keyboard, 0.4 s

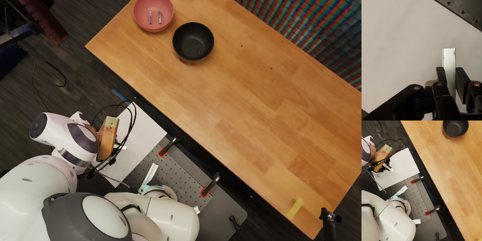R -238 948 95, 36 93 -6, -16 0 -99, 12. Camera 1006, 0 98 20, 100 0 0

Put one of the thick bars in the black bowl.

> d1 r1 x12
